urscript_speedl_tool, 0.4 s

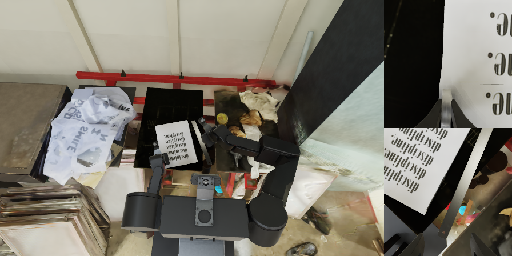R 97 1032 547, -28 91 31, 75 0 67, 41. L -152 1223 499, 1 93 38, 97 -10 22, 8. Camera 1238, 2 86 51, 100 -2 0

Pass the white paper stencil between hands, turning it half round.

speedl(in_tool([0.012, -0.009, 0.045, 0.06, 0.00, -0.13]), a=5) # right
rq_move(147) # right
speedl(in_tool([0.053, -0.102, 0.011, -0.18, -0.03, 0.53]), a=5) # left
rq_move(255) # left
